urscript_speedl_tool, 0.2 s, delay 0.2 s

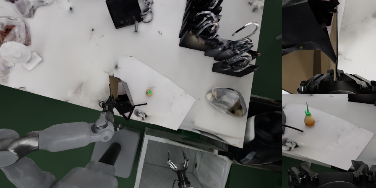R 226 896 -298, -10 60 79, 99 1 12, 88. L -190 877 64, -5 77 63, -100 0 -8, 5. Camera 1077, 0 100 8, 100 0 0

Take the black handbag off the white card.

speedl(in_tool([0.000, 0.000, 0.000, 0.00, 0.00, 0.00]), a=5) # right
rq_move(0) # right
speedl(in_tool([-0.040, -0.002, -0.043, 0.01, -0.01, -0.01]), a=5) # left
rq_move(255) # left
